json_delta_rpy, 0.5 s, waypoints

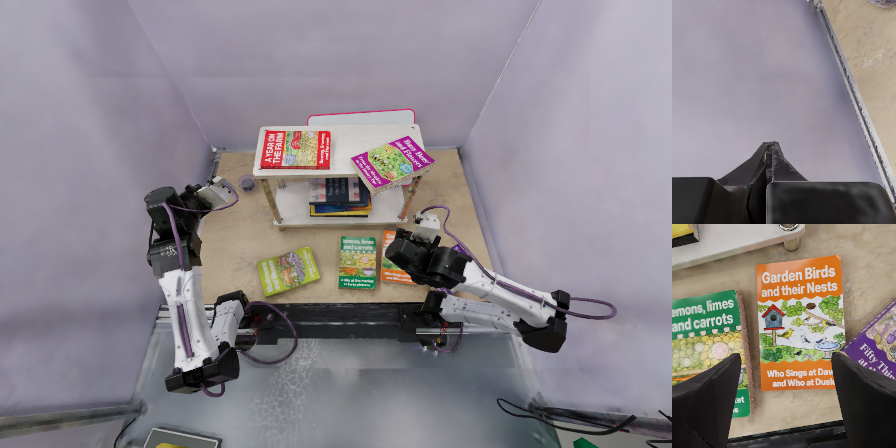R 170 -216 185, 80 -10 -59, -18 -98 -8, 69. L 246 401 354, 90 22 -37, -23 -50 -84, 0. Camera -176 -3 952, 49 1 -87, 0 -100 -1

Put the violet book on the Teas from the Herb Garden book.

{"right": {"position": {"x": -34.9, "y": -34.9, "z": -58.0}, "rotation": {"roll": -25.5, "pitch": 22.2, "yaw": 1.6}, "grip": 0.80}, "left": {"position": {"x": 0.0, "y": -0.1, "z": 0.0}, "rotation": {"roll": 0.0, "pitch": 0.0, "yaw": -0.1}}}
